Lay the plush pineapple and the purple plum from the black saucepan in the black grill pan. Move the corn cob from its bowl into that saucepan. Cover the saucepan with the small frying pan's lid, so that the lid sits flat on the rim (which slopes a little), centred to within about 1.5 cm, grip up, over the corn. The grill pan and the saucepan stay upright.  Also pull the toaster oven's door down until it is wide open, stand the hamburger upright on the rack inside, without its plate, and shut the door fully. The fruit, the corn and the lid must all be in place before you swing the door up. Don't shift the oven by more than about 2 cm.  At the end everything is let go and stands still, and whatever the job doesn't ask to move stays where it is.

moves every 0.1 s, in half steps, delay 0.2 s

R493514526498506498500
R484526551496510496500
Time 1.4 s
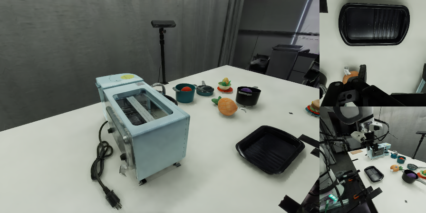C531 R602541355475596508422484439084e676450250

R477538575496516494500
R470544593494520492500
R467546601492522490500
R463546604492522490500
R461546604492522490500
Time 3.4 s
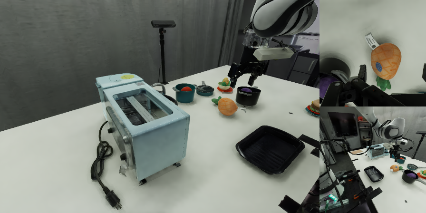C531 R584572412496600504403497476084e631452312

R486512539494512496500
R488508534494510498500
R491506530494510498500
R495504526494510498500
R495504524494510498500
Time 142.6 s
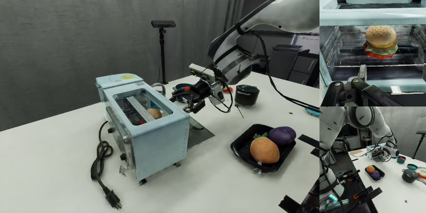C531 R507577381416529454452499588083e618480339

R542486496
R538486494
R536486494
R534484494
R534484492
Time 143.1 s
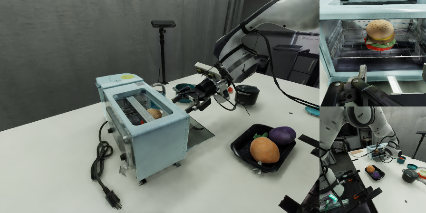C531 R512577384416529454452499588083e620479339

R534486492
R532486491
R527486489
R523486487
R519486485
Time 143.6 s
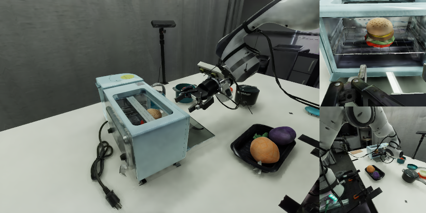C531 R515577385416529454452499588083e621479340

R517486483
R515488485
R510490490
R504494494
hold
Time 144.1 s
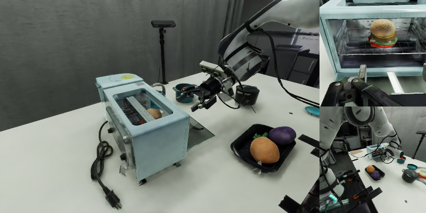C531 R518575384417528453451500587083e622477339

R496502498
R496504500
R496504500
R496504502
R498504504
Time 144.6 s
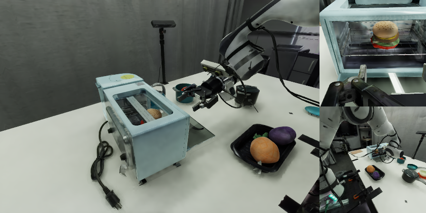C531 R518575383417529452450500587083e622476338

R498502504
R498502504
R498502504
R496502504
R496502504
R496502504
R496502504
R496502504
R496502504
R496502504
R496502504
R496502504
R524514497502500494482
R550526492507500488482
R554526490507500488484
R573532481509500484467
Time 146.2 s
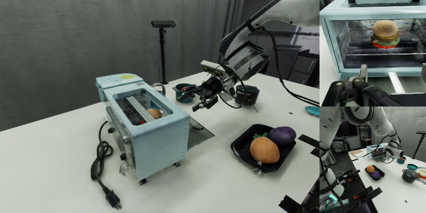C531 R519576383417530453451500587072e622476338

R585530472511498480474
R600530466513498479476
R584516468511498482485
R588516466511500482468
R594520464511500480474
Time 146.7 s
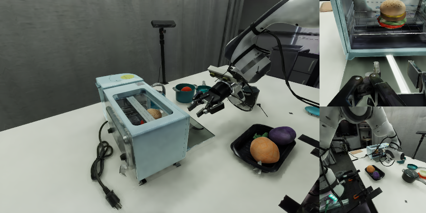C531 R531584382420538454451500587038e624474337

R604526463513498479477
R588516466511498482486
R578528467509498484482
R572542467509498484488
R559540471507498486490
